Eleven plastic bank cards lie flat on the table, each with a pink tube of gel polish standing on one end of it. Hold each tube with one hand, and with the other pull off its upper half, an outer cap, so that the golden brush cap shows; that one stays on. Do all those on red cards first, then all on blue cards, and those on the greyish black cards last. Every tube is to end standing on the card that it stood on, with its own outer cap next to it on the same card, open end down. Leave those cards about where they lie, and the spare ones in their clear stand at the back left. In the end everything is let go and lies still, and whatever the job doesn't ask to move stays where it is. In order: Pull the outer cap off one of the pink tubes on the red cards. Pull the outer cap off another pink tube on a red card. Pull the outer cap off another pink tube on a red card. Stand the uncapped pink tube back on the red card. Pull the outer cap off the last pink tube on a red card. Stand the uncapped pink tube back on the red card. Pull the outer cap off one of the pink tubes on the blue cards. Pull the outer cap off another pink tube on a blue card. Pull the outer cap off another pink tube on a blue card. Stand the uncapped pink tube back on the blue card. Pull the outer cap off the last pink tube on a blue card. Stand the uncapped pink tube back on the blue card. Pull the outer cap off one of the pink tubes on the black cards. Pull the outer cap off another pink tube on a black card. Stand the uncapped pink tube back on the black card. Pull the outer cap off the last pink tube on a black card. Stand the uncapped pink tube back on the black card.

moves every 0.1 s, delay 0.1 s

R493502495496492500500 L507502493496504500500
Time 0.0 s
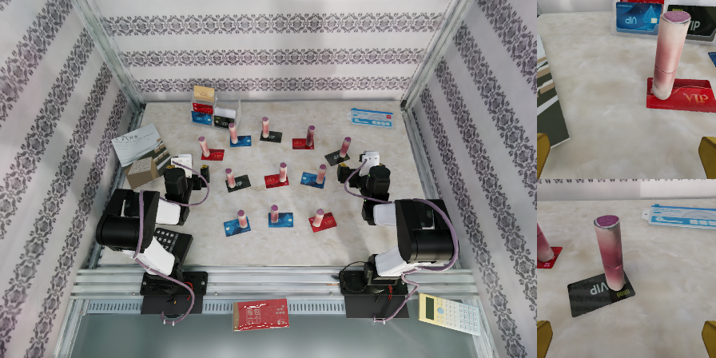C560 R570719393495536593600502504093 L421725399491539592599508506093

R486504490492485499500 L514505486493507500500
R477505476486472498500 L523491480491511499500
R469501465483462498500 L531475477492515499500
R465492455482453496500 L542459473495517498500
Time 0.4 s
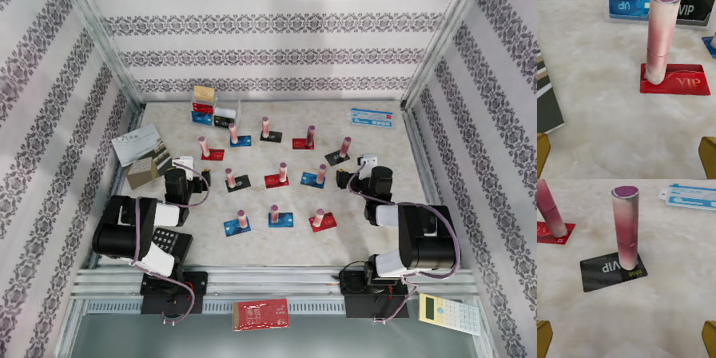C560 R567722388484546588599503517093 L424725395495545589600508502093

R461488446481446495500 L550454470495518497500
R463489440481445493487 L559455474499516498495
R466492436481445491487 L562457478502512497495
R468492434483444490481 L567467477504511496491
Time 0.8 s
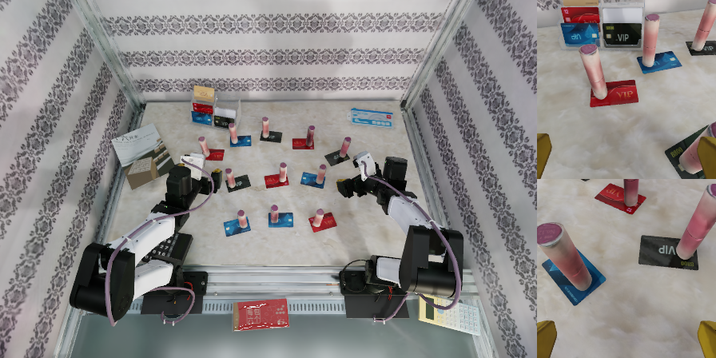C560 R560717377454560565582500558084 L443709387515543589598506481090

R470488434485443489487 L565471476506508494493
R476489435487443487485 L564480471507509494489
R481490435488444485491 L563486467507509493492
R483488436492442489494 L562485465508510491488
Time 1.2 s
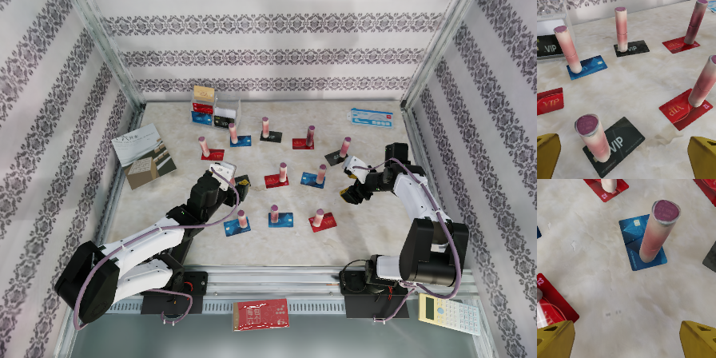C560 R555713364441574531542496591063 L470706376534542584592505461077

R488487438494442493500 L562485463508510490492
R494490450496450502500 L563481461508510488490
R498491461497458509500 L565477460508511486493
R487503472497474509500 L568478458507511485493
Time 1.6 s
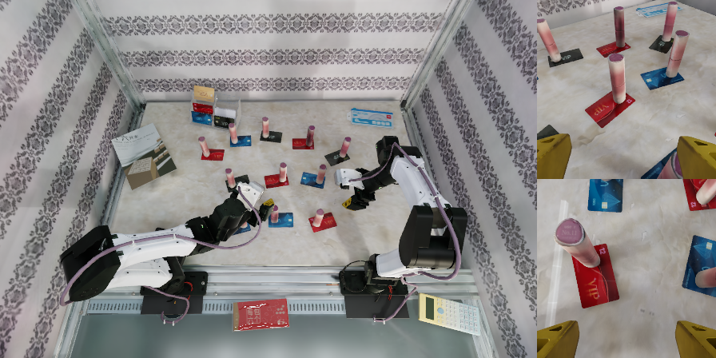C560 R552711352440580499491494599059 L494707360552537577582504442064

R474511479497487507500 L571478457506512484500
R472510479495494506500 L574479457506519483500
R476507480493497504500 L575482457506525483500
R486498488495501504500 L558494482506526485500
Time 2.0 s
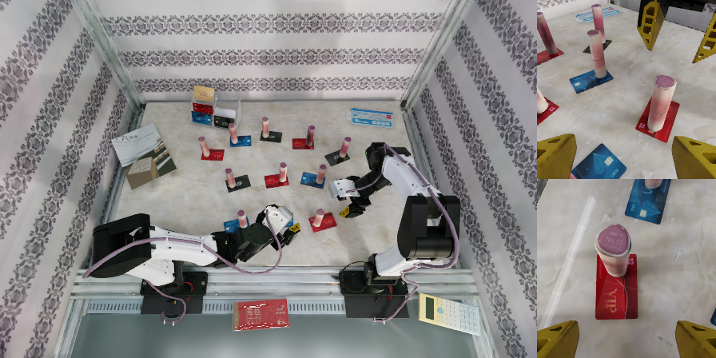C560 R548716347439578486472495596059 L517710343569533565568503427059

R491495491495502504500 L547504501508529486500
R493494490495502504500 L536510517506518488500
R493494490495502504500 L530512526505507490500
R493494490495502504500 L526504514504503492500
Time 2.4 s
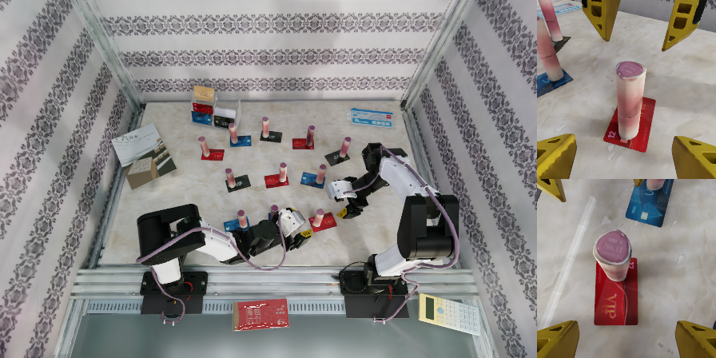C560 R547717347440578486472495596059 L528725346579533552555501416059

R493494489495502504500 L522497505503502494500
R494494490495502504500 L514489503503502494500
R496494492496501503500 L511488502503501495500
R497496493496501502500 L510488502503501495500
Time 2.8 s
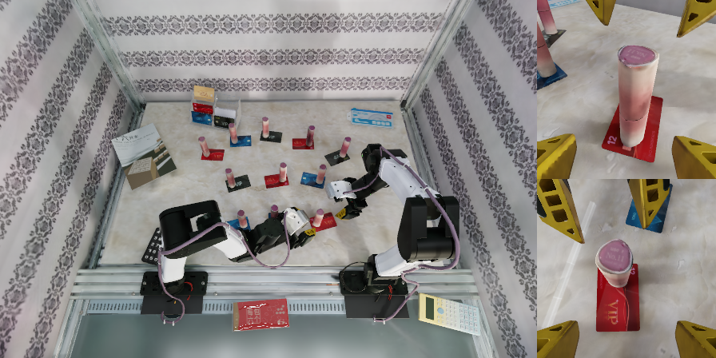C560 R546716346437577486473496596059 L531727347580532552554501416059

R499498493497500501500 L509488501503501495500
R500499495 L509488502503501495500
R501499496 L509488502503501495500
R501500498 L508490501502501496500
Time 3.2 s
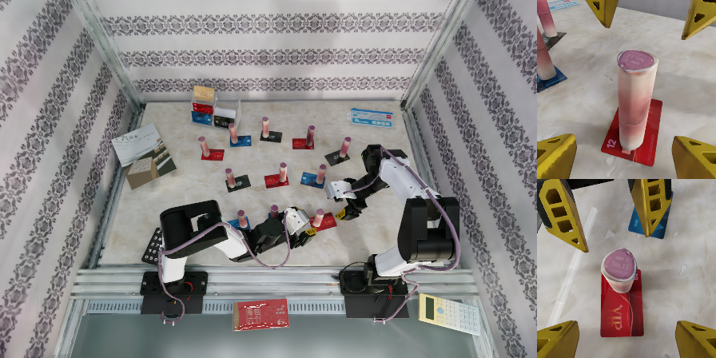C560 R545715345436575485474497597059 L532726348580530552554501416059

L505493500502501497500
L502497499
hold
hold
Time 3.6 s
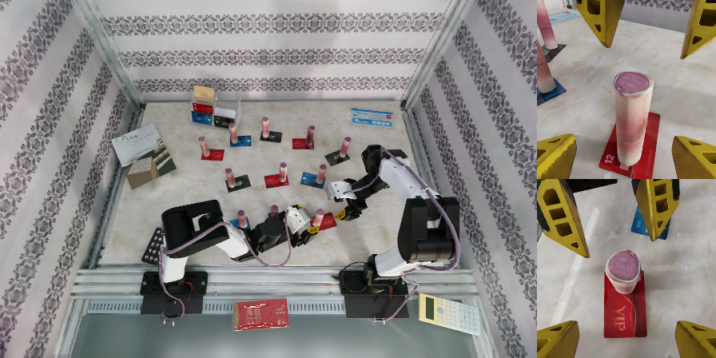C560 R545715344436575484474498597059 L534723348581526552554501416059

hold
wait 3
R493504498 L505507502
R486508496 L510513505
R475515494 L517522509
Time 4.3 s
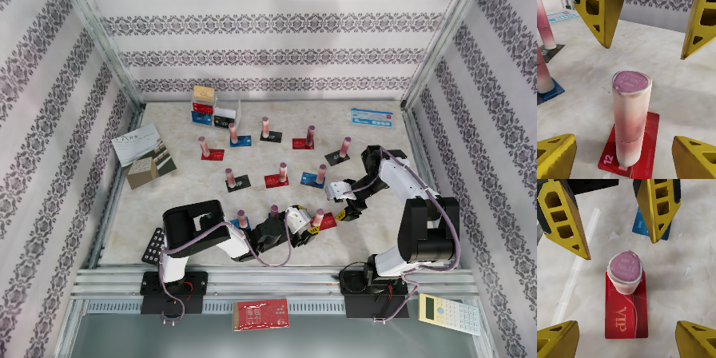C560 R544715343436575483473499596059 L535725348581527552553501415059

R469520498 L520526511
R472517505503503501500 L516521510
R478512511504505501500 L511513507500500499500
R486505516505506502500 L505501505
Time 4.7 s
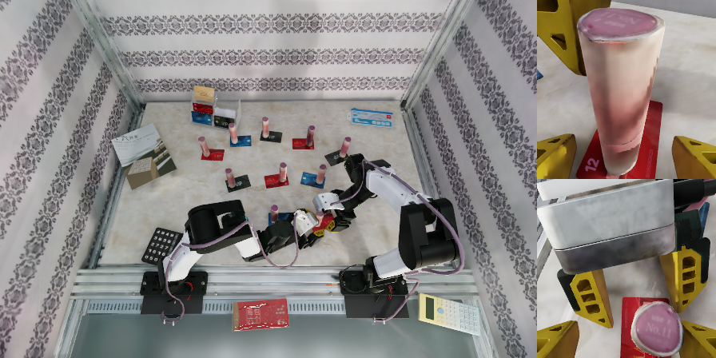C560 R537721337438576478470503595059 L540735349581530550552501415059

R491502515505505502500 L504494504
R494500513504504502500 L501495504
R495499512504502502500 L500497504
R495499511504502502500 L500498504
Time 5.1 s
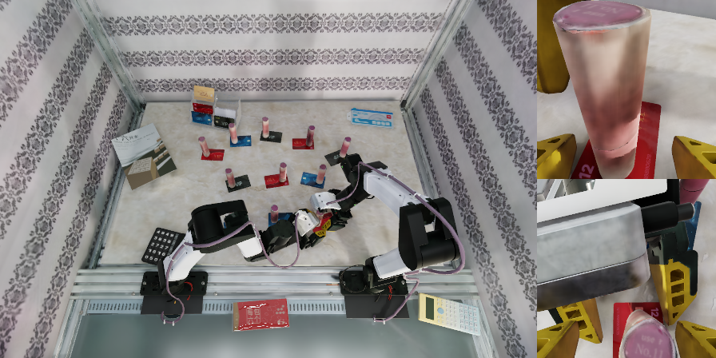C560 R535722338438576480472502596059 L541735349582528550552501414059

R495499510504502502500 L500498504
R496499509504501502460 L500498504500499499460
R497499507503501501460 L499499503500499499460
R498500504502500501461 L499499502500500500460
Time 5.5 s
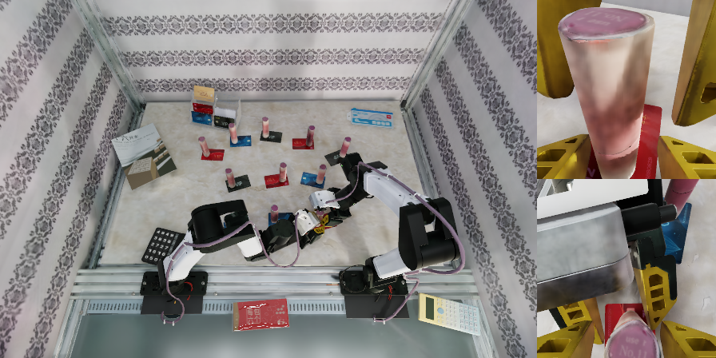C560 R534722340437576483474500597032 L541735350582528550552501415032

R499500502501500500477 L500500500500500500476
R499500502501500500478 L500500500500500500476
R499500501501500500478 L500500500500500500476
hold
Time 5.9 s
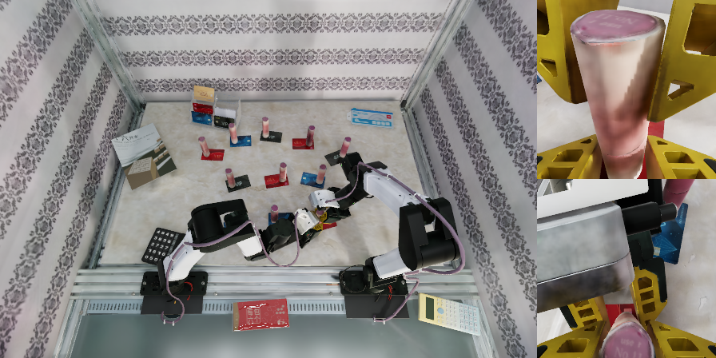C560 R534722341437576484475499597024 L541735351582528551552501415024

R498497503502499501490 L495511497499500504490
R498495504 L491522495497500508490
R496489508504499503490 L484535493495501513490
R494484512506499504490 L477547491494500517490
R492481512506499505490 L472557488493500520490
R491479513506499507490 L468566486491501523490
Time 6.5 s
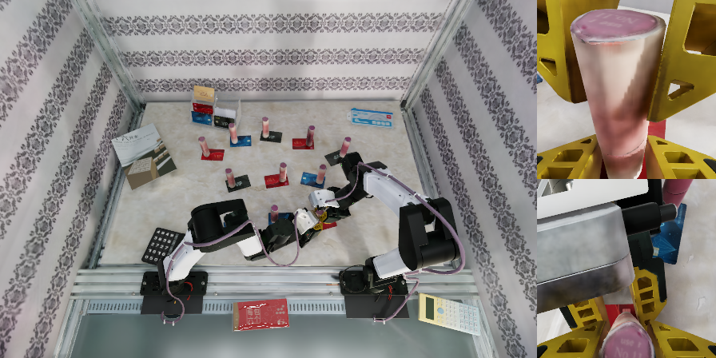C560 R534722341437576484474499597024 L541735351582527551553501415024

R497463508504500503490 L477544491494500516490
R502447504502500500490 L488521495497500510490
R504434502502500498490 L495510497498500505490
R508436496499500496490 L502499500500500501490
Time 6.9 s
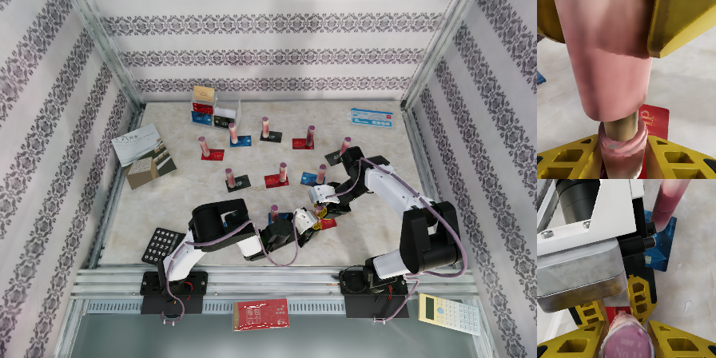C560 R533713342436575485474497596024 L541734352582526551553500415024

R513457493497500495490 L502500498
R519478486492499493490 L502500498
R530509487490498492490 L501501498500501502540
R540527495492496493490 L501501498500501502540
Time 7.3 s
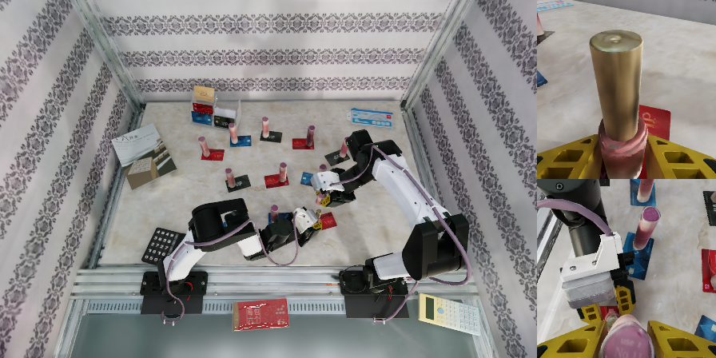C560 R533699344435575488474492596024 L541734352582526552553500415028

R544548506496497493490 L501501498499501502532
R544565510499496494490 L501502498
R525569505500496497490 L492508495498500507500
R507566504503496501490 L483514492496499512500
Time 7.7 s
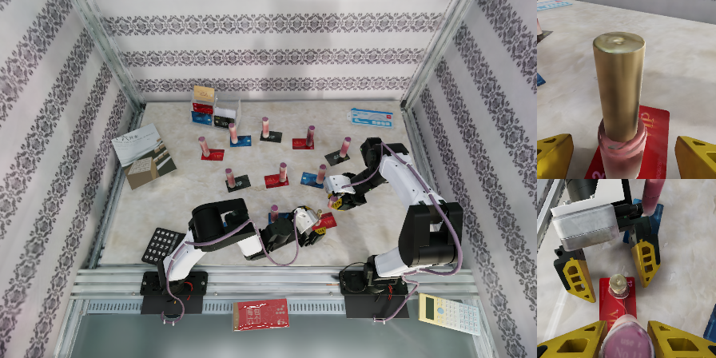C560 R544711346436576486476497597024 L541735352582527551553501415063

R500555500502497500490 L476497489496496512500
R500545499501497500490 L471476487496493511500
R501529498 L466451484499486508500
R502519494498498500490 L460440484501479507500
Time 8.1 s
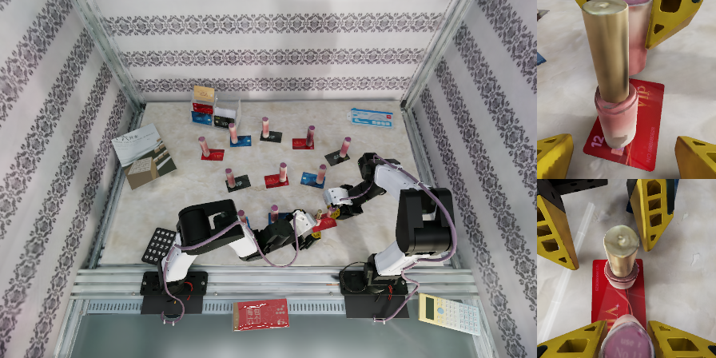C560 R545727346436576486475496597024 L536733347578537550553504415063

R502511493497499500490 L456452489498488506500
R501507493496499500490 L455469497495500507500
R501507492495499500490 L461481528495509505500
R501506491495499500490 L474481549496517502500
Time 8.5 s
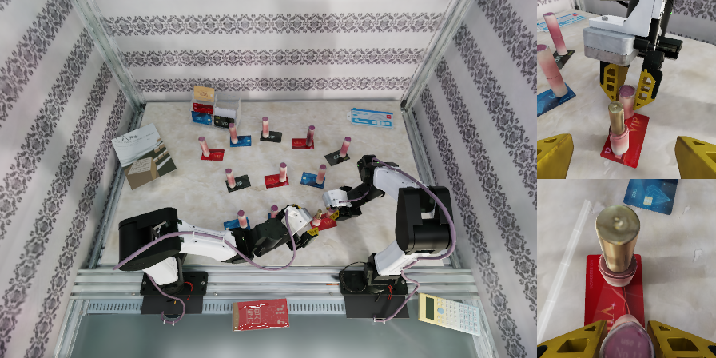C560 R545729346436576488475494597024 L528709344577533554557503418063

R501506491494499500490 L486495566496517502500
R501506491494499500490 L498501571495516502500
R501511492495499500490 L507506572496516502495
R501514493496499500490 L507513571495516502495
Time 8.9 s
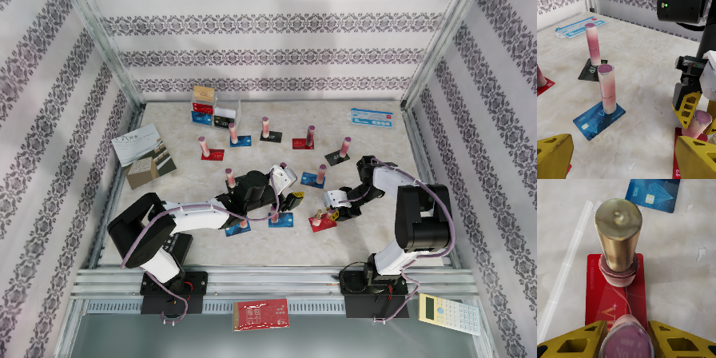C560 R545731345436576486475496597024 L522706372579535549553500415062

R501511495 L505513572496516501500
R501506500 L506511574497515500500
R501502502 L508517573498515498500
R501501502 L508525572499514497500
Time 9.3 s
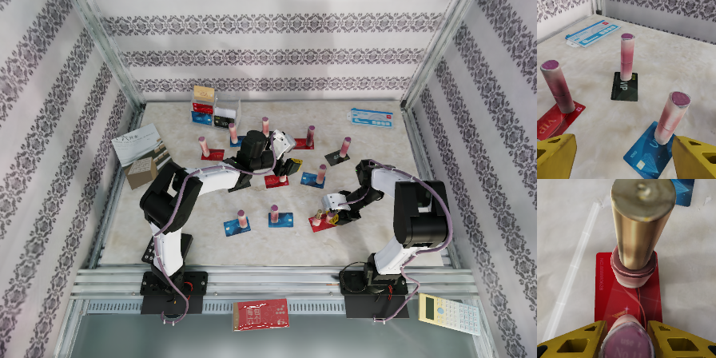C560 R545733343436575483474500597024 L524707402584535542545498411059

L511539563500511496500
L513548557502509496500
L519551537501505498500
L524547524501502499500
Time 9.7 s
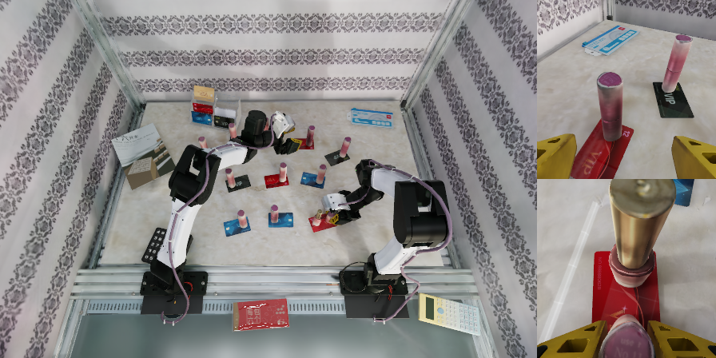C560 R545734344436575484473499596024 L527718426588531537539498408059

L521521510502501498500
L518498506505502497500
L511488504505501497500
L505490505504500497500
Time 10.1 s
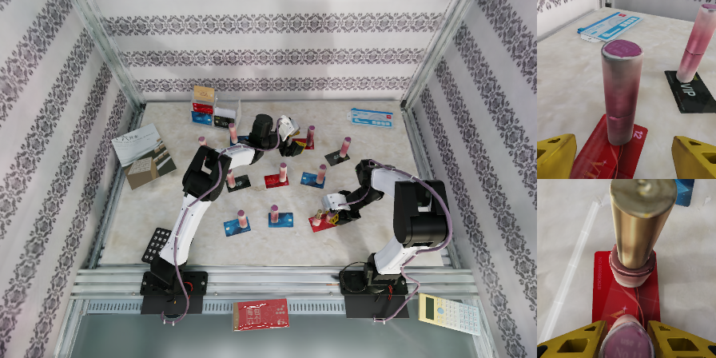C560 R545734344436575483473499596024 L533726430589530535537498407059

L502499503
L501504501
L501504501
L501504501
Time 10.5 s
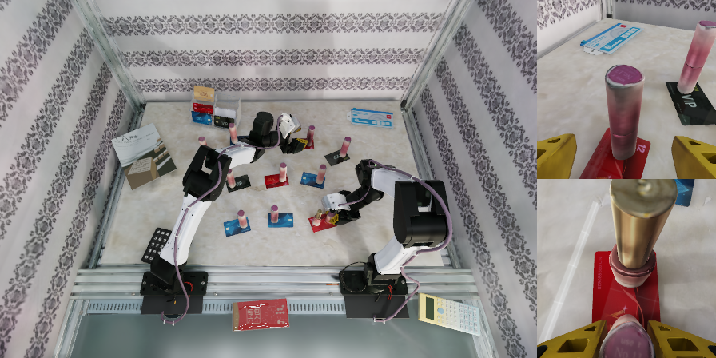C560 R545734344436575483473499596024 L533724431589528535537500407059

L501505501
L501505501
L501505500
L500503500
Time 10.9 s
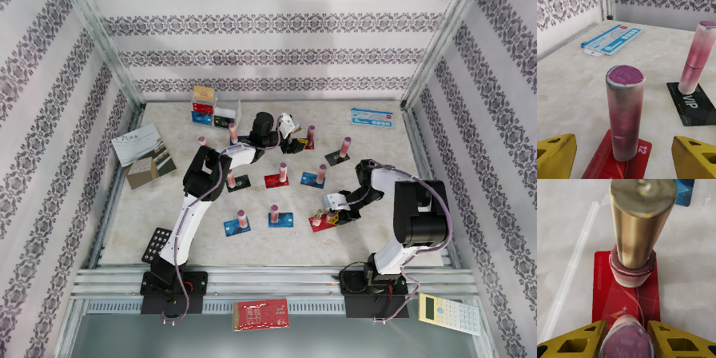C560 R545734344436575483473499596024 L533724431589527536537501407059

hold
hold
hold
R500500500500500500536 L506505503500499500500
R500500500500500500536 L512511506
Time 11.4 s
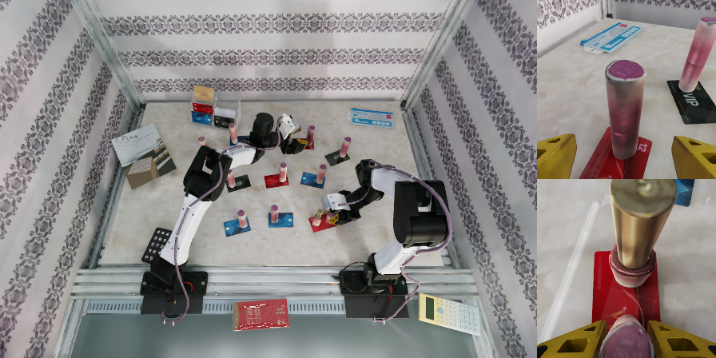C560 R545734344436575483473499596027 L534725431589527536537501407059

R500500500500500500528 L519524507499498500500
L523536507497498501500
R503488498 L519532505497498501500
R507475497499500499500 L512522504499498501500
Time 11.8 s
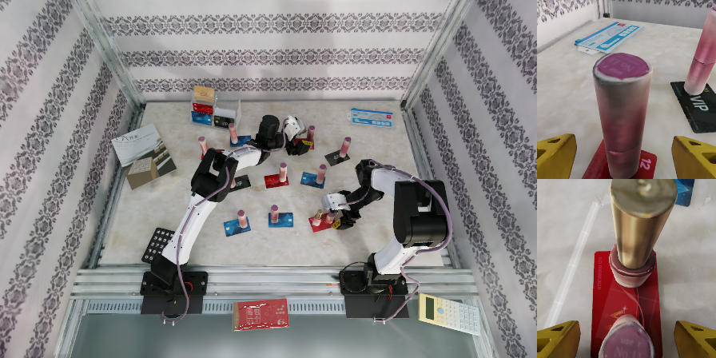C560 R545734344436575483473499596058 L540731432590526534535501406059

R512455495497500498500 L503508504
R516437494496501497500 L499499506
R517428509494509498500 L498497506
R517428520489517499500 L498499505
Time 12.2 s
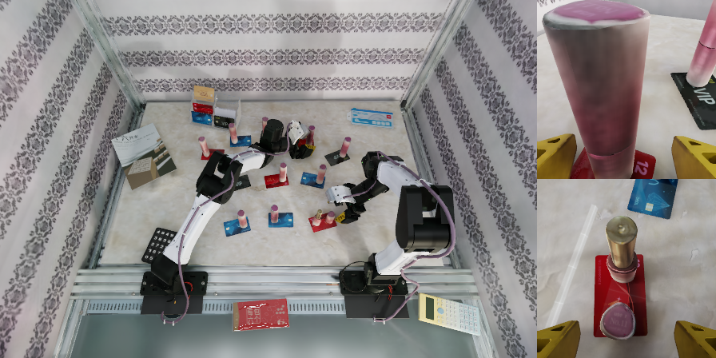C560 R547722347435575485475498597058 L542735432590526534535500406059

R518432535489523499500 L498500505
R517436542489527500500 L498500505
R516441545488529501500 L498500504499498501460
R516443548488530502500 L498502502499499501460
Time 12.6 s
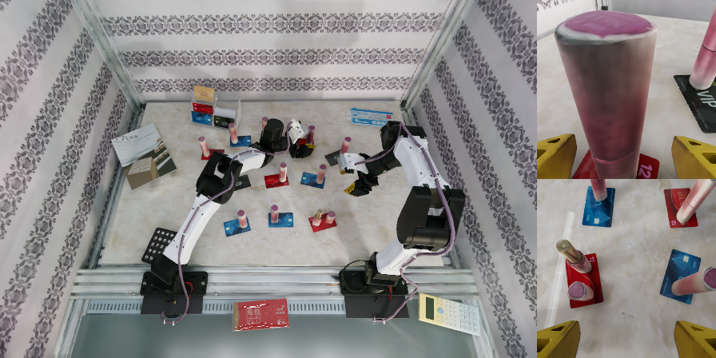C560 R553700363435576500495496600058 L542734433590526535536501407050

R515446550489530502500 L498502501499499501460
R514449552490530501500 L498503500498500501476
R505459549493526500500 L499503500498500501477
R498468547496522498500 L499503499499500501477
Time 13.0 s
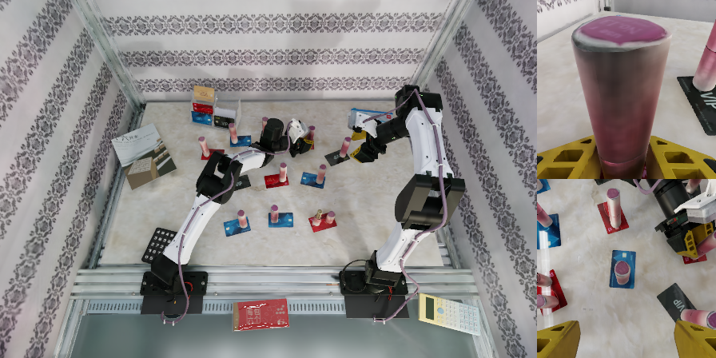C560 R557683384436575516521497598058 L542734434590526536537501407024

R483492538498515499500 L499489498
R471510533500509499500 L499476497
R473517520499505499500 L500459487499507501490
R482516515500503498500 L502441477499514501490
